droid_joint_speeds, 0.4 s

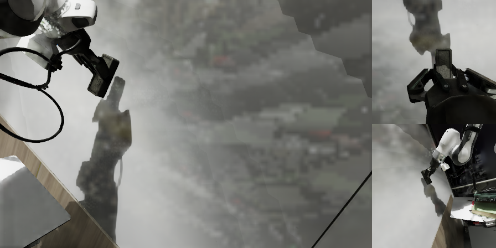R joints -31 -28 36 -163 -16 199 30, 534 62 411, 86 -3 -51, 4 100 0, 50. Camera 100 -428 509, 92 36 -19, 40 -80 44

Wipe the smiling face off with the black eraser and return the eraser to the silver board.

[0.86, -0.15, -0.84, -0.08, -0.11, -0.72, -0.13, 0.91]
